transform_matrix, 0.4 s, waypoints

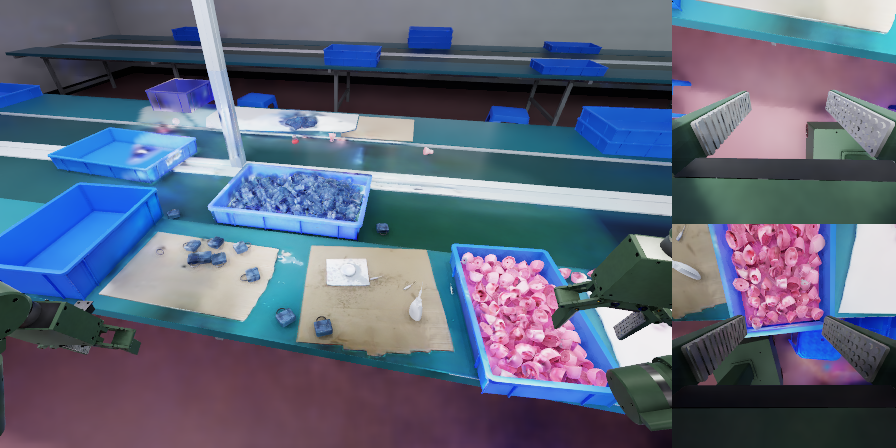R 437 -419 207, 17 -4 -98, -21 -98 0, 85. L 454 441 104, 33 2 -94, 1 -100 -1, 85. Base. Camera 109 2 679, 79 1 -61, 1 -100 0
right matrix: 0.961 -0.214 0.172 0.437 -0.211 -0.977 -0.040 -0.419 0.177 0.002 -0.984 0.207; gripper: 0.085
left matrix: 0.943 0.009 0.333 0.454 0.004 -1.000 0.016 0.441 0.333 -0.014 -0.943 0.104; gripper: 0.085
base: 0.000 0.000 0.000

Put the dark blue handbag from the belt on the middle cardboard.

right matrix: 0.962 -0.214 0.172 0.437 -0.210 -0.977 -0.039 -0.419 0.176 0.001 -0.984 0.207
base: 0.019 0.005 0.019
